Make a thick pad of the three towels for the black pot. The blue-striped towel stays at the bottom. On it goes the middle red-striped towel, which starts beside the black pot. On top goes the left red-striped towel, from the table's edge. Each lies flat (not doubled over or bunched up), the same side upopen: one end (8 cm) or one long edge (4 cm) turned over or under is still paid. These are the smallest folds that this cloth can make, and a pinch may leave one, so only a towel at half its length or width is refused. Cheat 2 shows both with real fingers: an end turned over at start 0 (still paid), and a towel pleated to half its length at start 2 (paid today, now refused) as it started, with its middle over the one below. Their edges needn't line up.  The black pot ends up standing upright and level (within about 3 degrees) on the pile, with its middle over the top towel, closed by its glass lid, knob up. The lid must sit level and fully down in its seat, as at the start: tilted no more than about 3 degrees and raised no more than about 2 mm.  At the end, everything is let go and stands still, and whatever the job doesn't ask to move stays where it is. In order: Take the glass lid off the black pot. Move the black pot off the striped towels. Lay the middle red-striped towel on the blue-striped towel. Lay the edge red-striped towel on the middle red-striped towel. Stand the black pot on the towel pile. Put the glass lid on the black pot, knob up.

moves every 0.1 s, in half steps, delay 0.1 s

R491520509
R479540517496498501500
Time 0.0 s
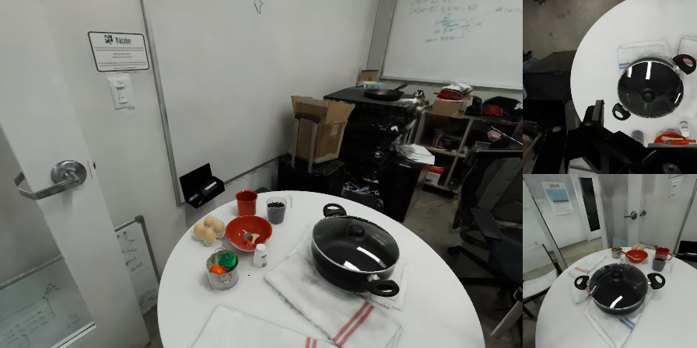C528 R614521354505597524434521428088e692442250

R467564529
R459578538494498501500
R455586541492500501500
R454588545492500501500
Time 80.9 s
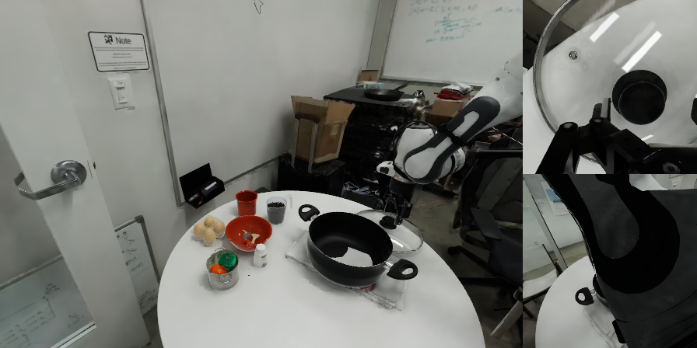C528 R620648433499600500498500400077e651500361

R496526510
R496524512
R496520510
R496516510
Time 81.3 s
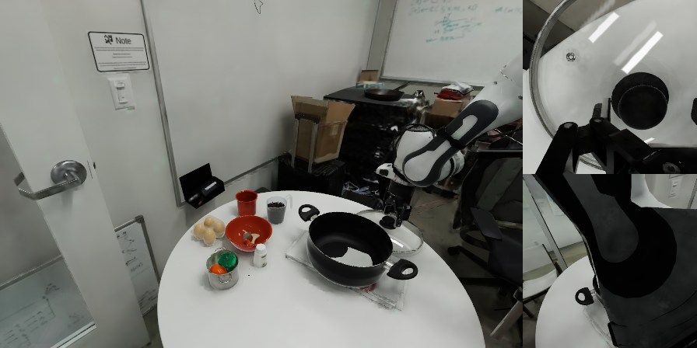C528 R620650433499600500498500400077e651501361

R496514510
R496512510
R496512510500502500460
R497512508500502500460
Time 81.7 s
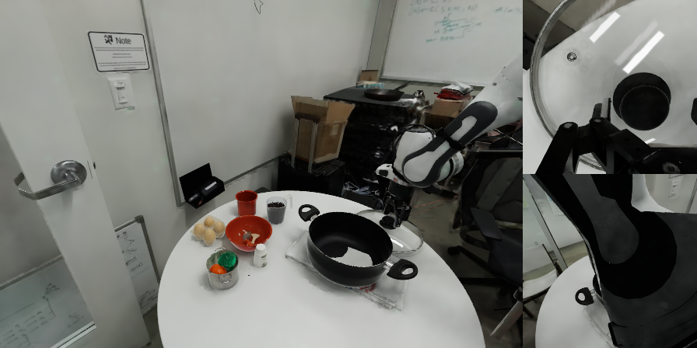C528 R620651433499600500498500400075e651502361

R497510504500502500460
R500506502500500500460
R500502500500500500460
R500500500498500500460
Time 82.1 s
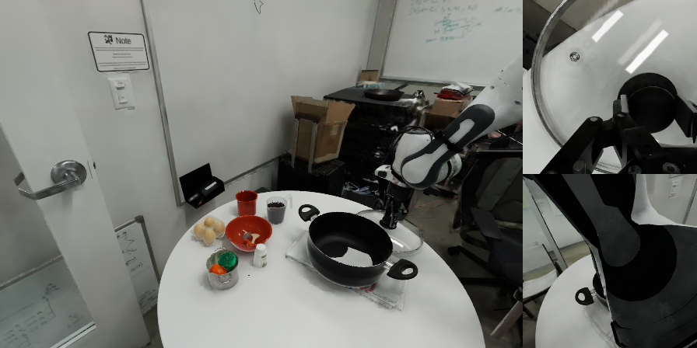C528 R619652434499600501498501400046e651504361

R500500500498500500460
R500500500498500500460
hold
hold
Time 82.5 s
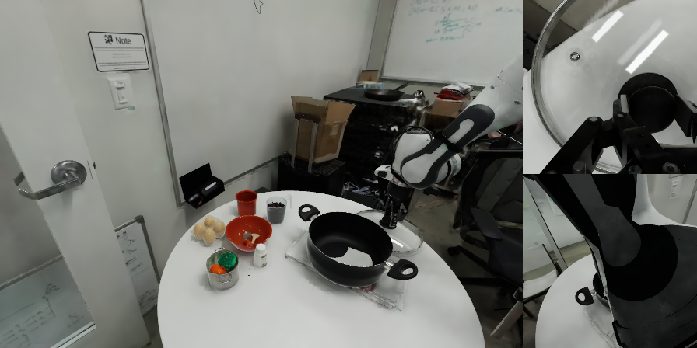C528 R619652434499600501498501400046e651504361

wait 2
R501500496
R501500496
R501500496
R501500496
R501500496
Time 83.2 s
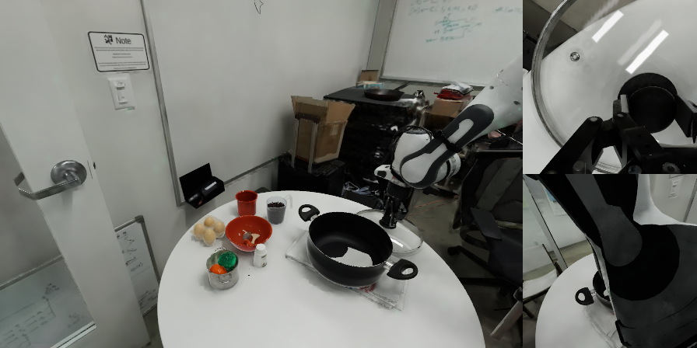C528 R619652435499600500498500400046e651504361

R501500496
R501500496
R501500496
R501500496
R501500496
R501500496
R501500496
R501500496
R503472496
R502444498
R506398499
R508354503
R509316509
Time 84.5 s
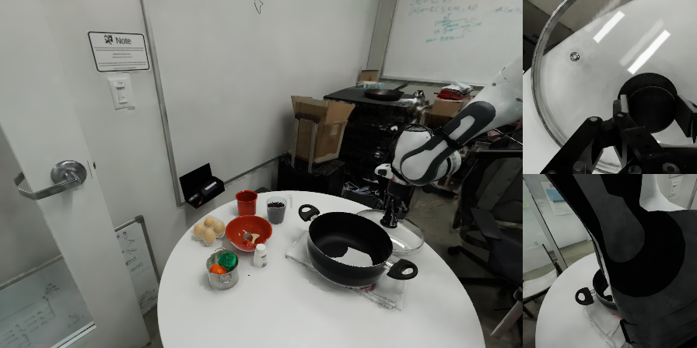C528 R619650434499600498498498400046e652501361

R509340508
R512334502
R502338486
R492330476
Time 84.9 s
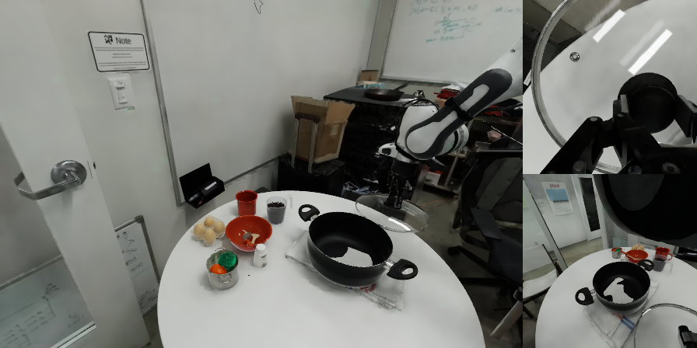C528 R620631436499600498498498400046e654488358

R468362460
R450396445506500499490
R437430435507502497490
R452454448507504497490
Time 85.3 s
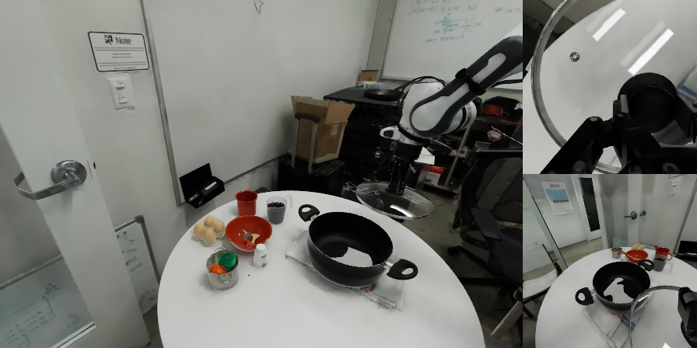C528 R614616432498600497500497400046e654476353

R447464453509506497490
R444464459510506500490
R436462457512508500490
R450460470512508500490
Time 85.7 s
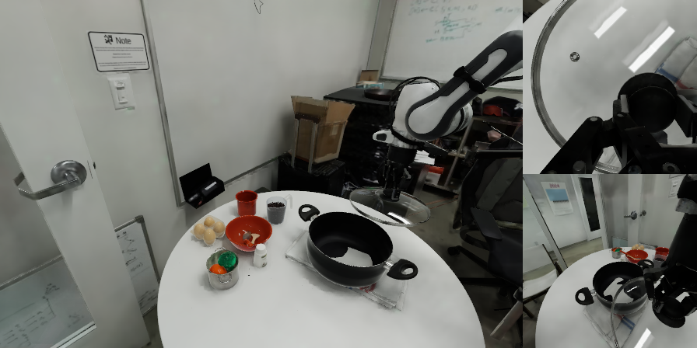C528 R605616422499600495501495400046e649473351

R446458469512506500490
R443458467512506500490
R435458461514506500490
R448460471514506500490
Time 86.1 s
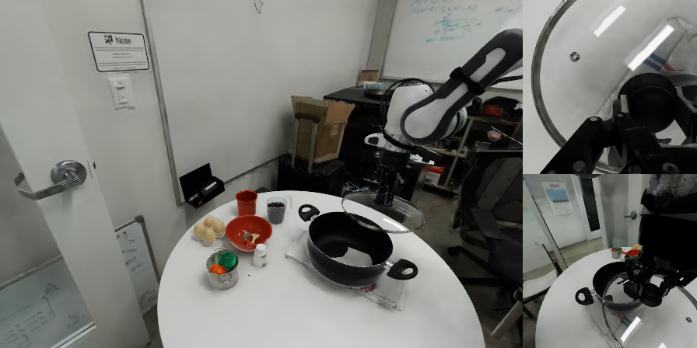C528 R596616415500600494500494400046e645471349

R444460469514506500490
R442460468514506500490
R437460464514506500490
R451460476514506500490
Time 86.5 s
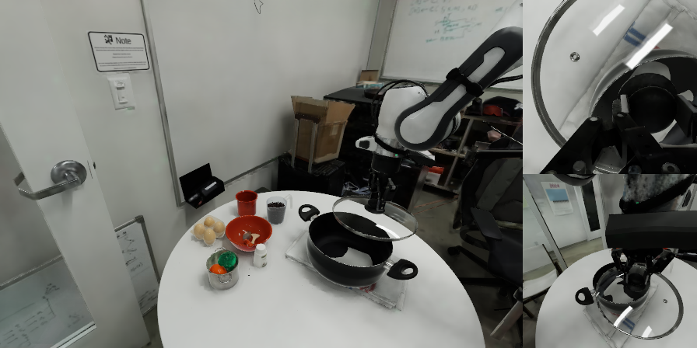C528 R587616407500600494500494400046e640470347

R448460473514506500490
R449460476514506500490
R451460478514506500490
R454460481514506500490
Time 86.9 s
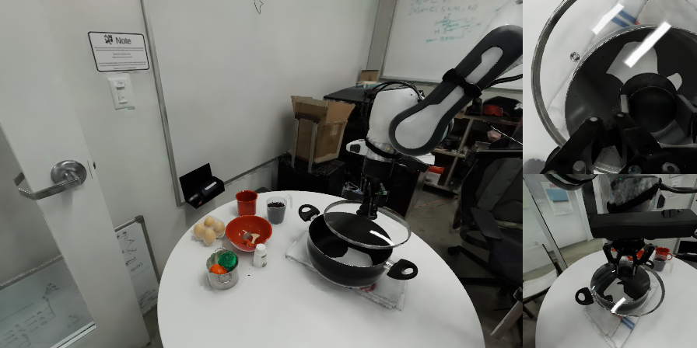C528 R578616400500600494500494400046e635469345

R465460490514506500490
R474460496514506500490
R480462501514506500490
R483462503514506500490
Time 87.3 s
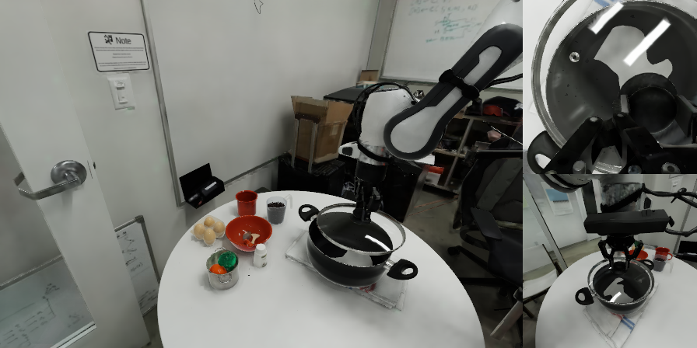C528 R572616395500600494500494400046e632469343

R485462506514504500490
R487462508514504502490
R487462508514504502490
R487462508514506502490
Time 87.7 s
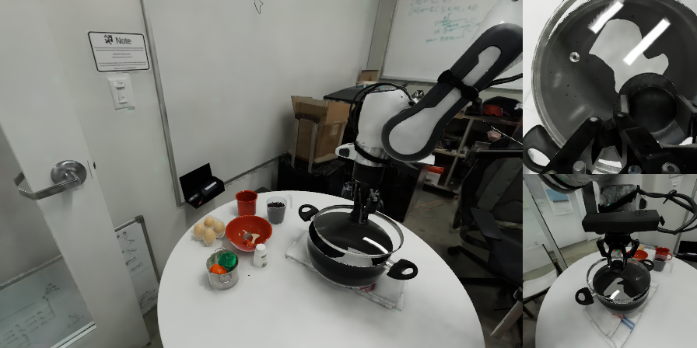C528 R569616393500600494500494400046e630469343

R487462508514506502490
R488462510514506502490
R492462513514504502490
R495462515514504502490
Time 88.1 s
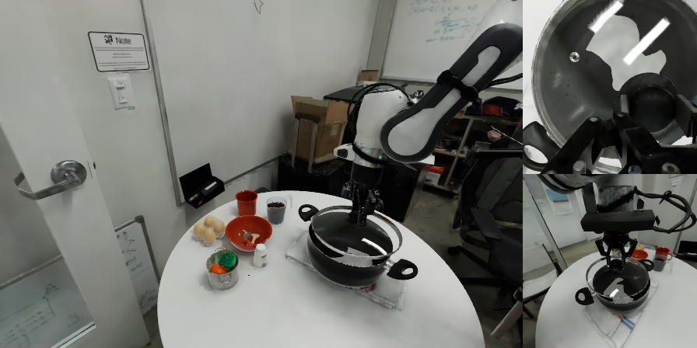C528 R568616392500600494500494400046e630469342

R497462518514506502490
R499462518514506502490
R499462518514506502490
R500464514512504500490
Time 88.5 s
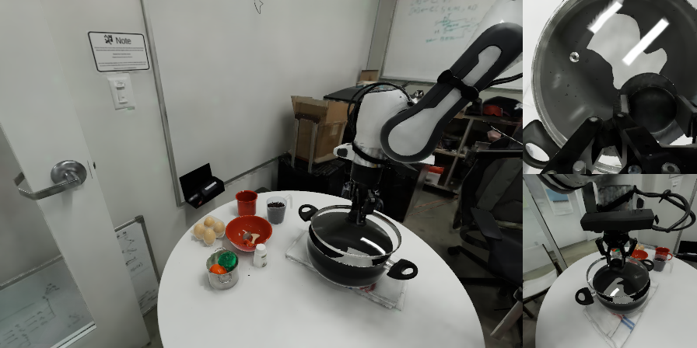C528 R567616392500600495499495400046e629469342

R501472508510502500490
R501482504
R502494500
R502504500
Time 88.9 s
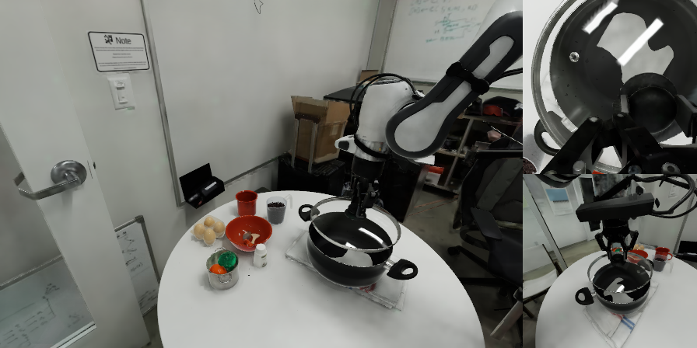C528 R567611394500600501497501400046e629465339

R502508502
R499508504
R497506504
R495506503
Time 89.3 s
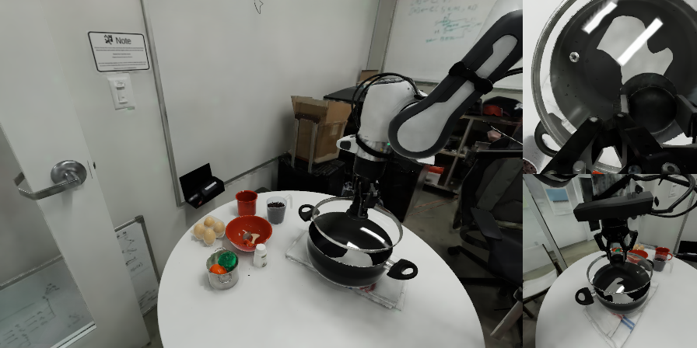C528 R568611394500600501497501400046e629465339

R493506503
R495506503
R495506503
R495506503
R495506503
R495504503
R495502503
R495500503
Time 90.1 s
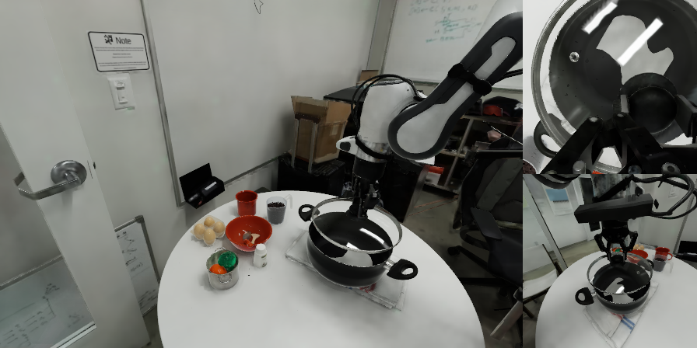C528 R568612394500600501497501400046e629465339

R493522505
R493540505
R491550503
R493554503
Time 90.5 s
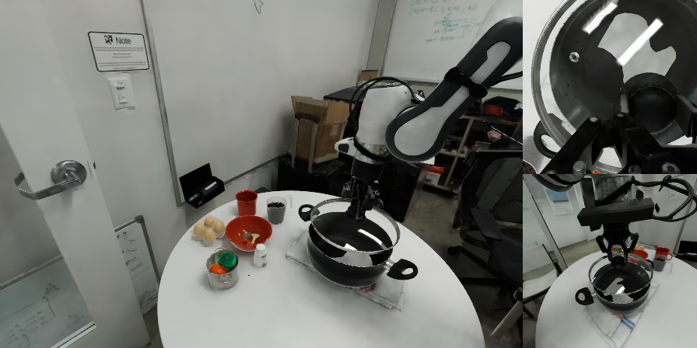C528 R567614394500600501498501400046e629467340

R495548503
R499538506
R499530506
R499524506
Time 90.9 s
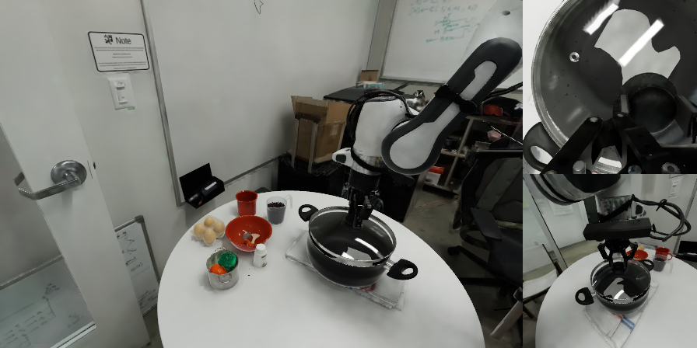C528 R566621394499600500498500400046e627472343

R499514504
R502514502
R502514502
R502518502
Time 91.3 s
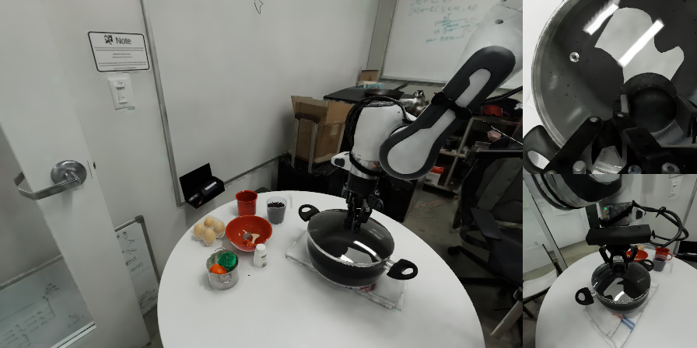C528 R566624394499600500498500400046e626475344

R502516502
R504512501
R504512501
R504510501
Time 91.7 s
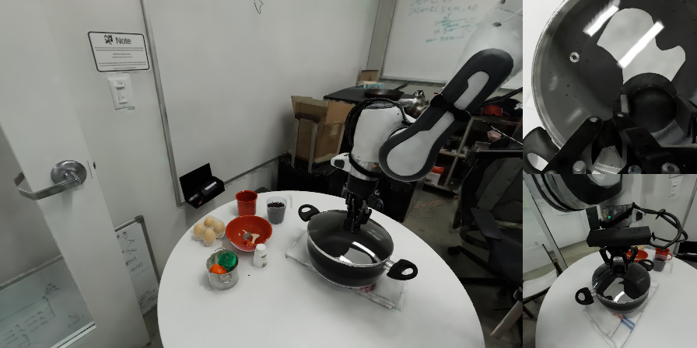C528 R566625395499600500498500400046e626475344

R504510501
R504510501
R502510500
R498504498
hold
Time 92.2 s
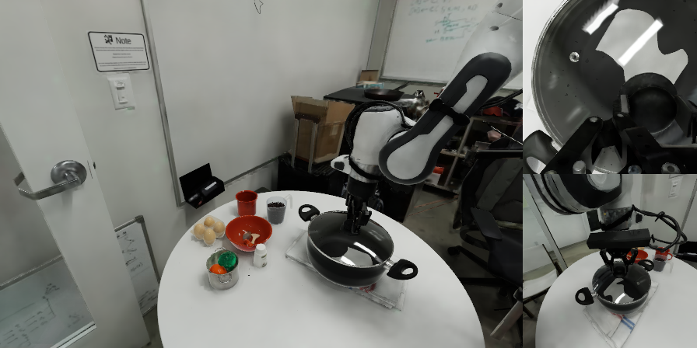C528 R566626395500600501498501400046e625476344

hold
hold
hold
R500498498498500500521
R500498498498500500521
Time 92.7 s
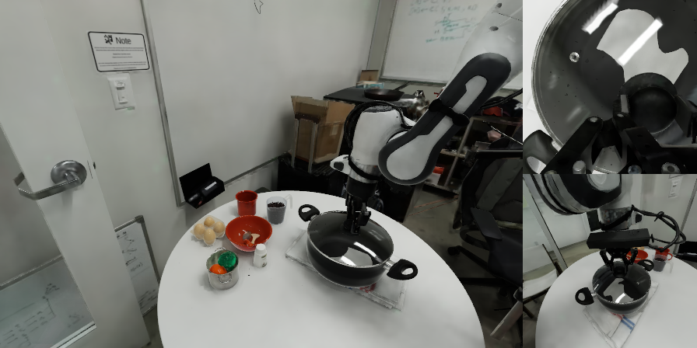C528 R566626395500600501498501400046e625476344

R500500498498500500521
R503500496498500500513
R503502494
R505502495
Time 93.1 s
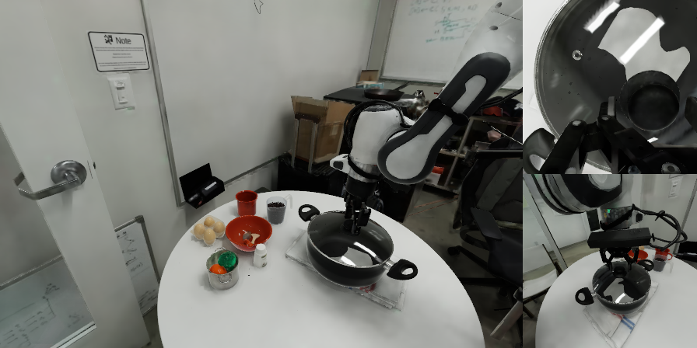C528 R566626395499600501498501400067e625476344

R505502495
R505502495
R505502495
R503502494
R503500496
hold
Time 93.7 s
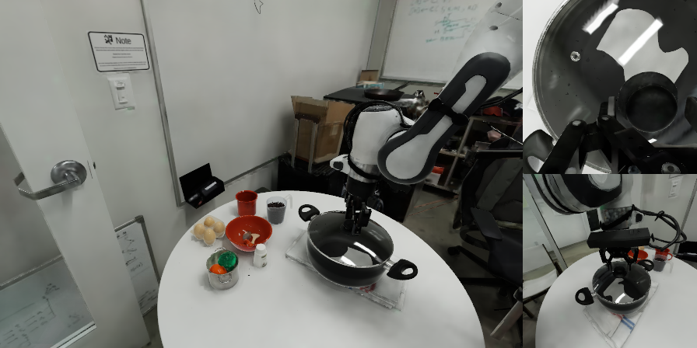C528 R566626395500600501498501400067e625476344

R502474498500500502506
R502446498500500500506
R502402498500500500515
R505362497500498500509
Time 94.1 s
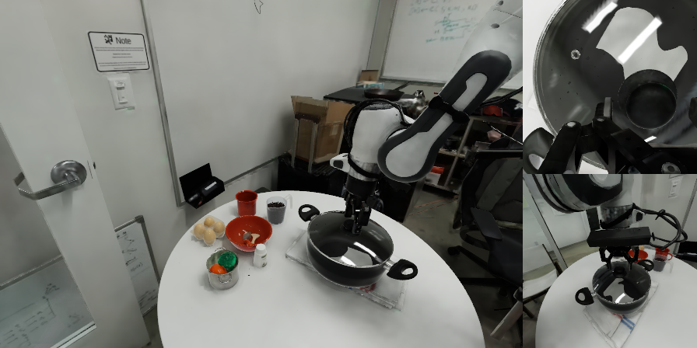C528 R565624395499600500497500400074e626474343

R507352495500498500513
R514360490500498498505
R518404487500496498505
R519446485
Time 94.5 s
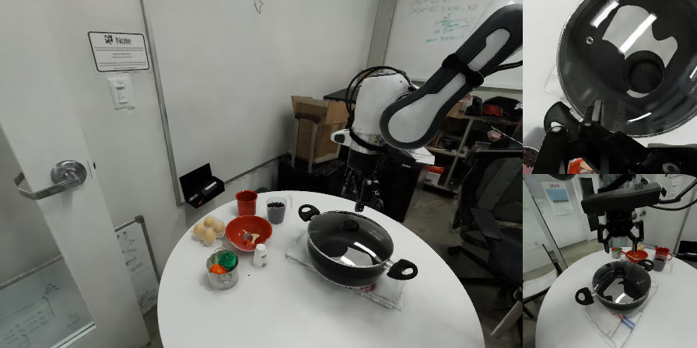C528 R564606397499600501496500400089e630465339

R514476486
R512492488
R509494491
R505492497
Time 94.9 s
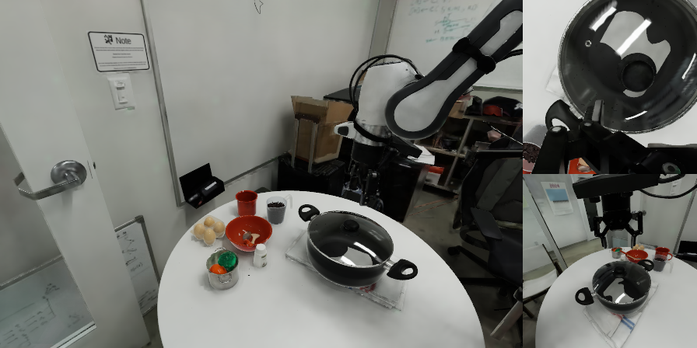C528 R566602395500600500497500400089e632461336

R502488500
R500490502
R500494502
hold
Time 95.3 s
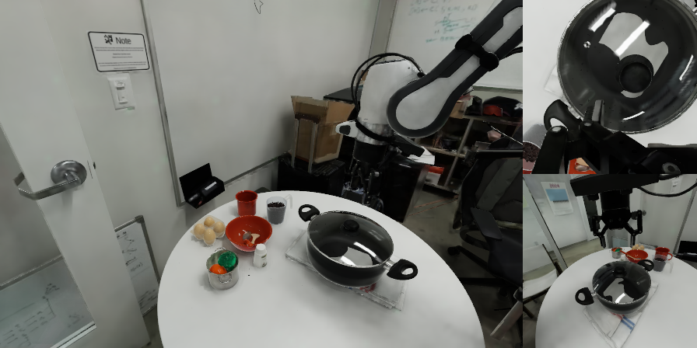C528 R566601395500600500498500400089e632460336

hold
R498504502
R498504502
R497502504
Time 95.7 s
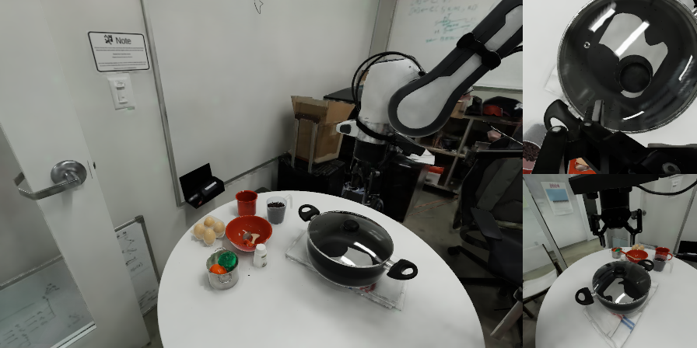C528 R567601394500600500498500400089e632459335

R497502504
R497502504
R498502502
R498502502
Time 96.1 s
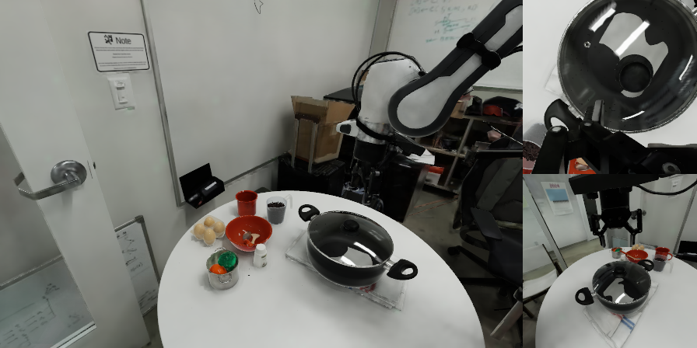C528 R566600394500600500498500400089e632459335

hold
hold
hold
hold
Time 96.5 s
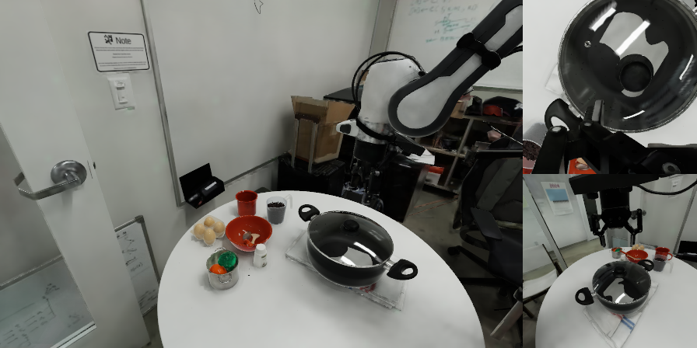C528 R566600395500600500498500400089e632459335

hold
hold
hold
hold
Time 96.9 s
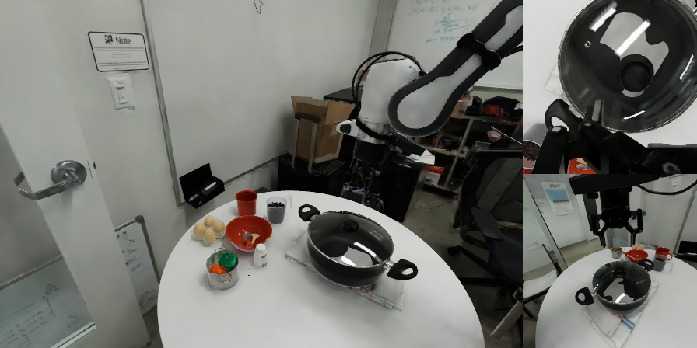C528 R566600395500600500498500400089e632459335

done
